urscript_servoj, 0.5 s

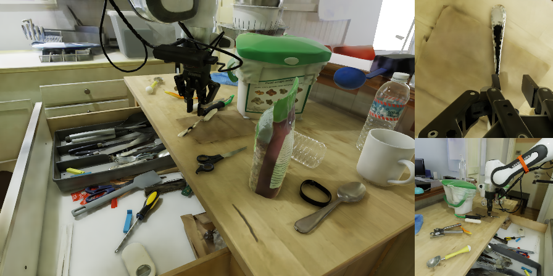R joints 0 18 -11 -111 4 128 -29, 601 -113 46, -1 1 -100, -26 97 1, 33. Camera 190 -602 307, 60 64 -48, 74 -67 5
servoj([0.0000, 0.3123, -0.1997, -1.9310, 0.0713, 2.2302, -0.5056])
rq_move(158)

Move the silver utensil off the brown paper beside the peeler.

servoj([-0.0113, 0.2896, -0.1860, -1.9652, 0.0547, 2.2584, -0.5122])
rq_move(160)
